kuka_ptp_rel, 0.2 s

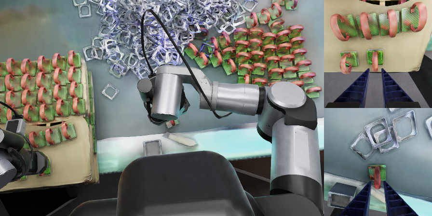R joints -64 -30 68 -96 -61 88 -33, 294 -52 49, 0 -1 -100, 35 -94 1, 27. L joints -40 115 -56 -144 88 58 39, 175 329 184, 0 -1 -100, 1 -100 1, 27. Camera 131 -7 1104, 18 -2 -98, -11 -99 0

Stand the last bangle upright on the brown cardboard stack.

R: PTP_REL {A1 -1.21, A2 -0.98, A3 -1.35, A4 -2.21, A5 -1.66, A6 2.03, A7 1.00}
R: GRIP(27.1)
L: PTP_REL {A1 -3.23, A2 0.59, A3 3.49, A4 -1.38, A5 5.27, A6 3.70, A7 -0.62}
L: GRIP(27.1)
